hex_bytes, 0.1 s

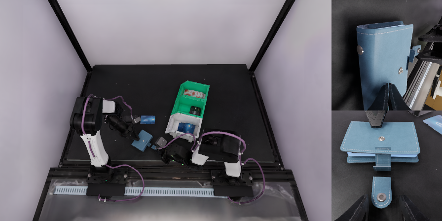R -57 946 329, -74 51 45, 52 0 86, 30. L -173 934 382, 69 62 -38, 54 -79 -30, 0. Camera 965, -1 86 51, 100 2 0

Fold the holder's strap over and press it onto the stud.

8047F980A8007FA7F6B71800800800800800800FFF
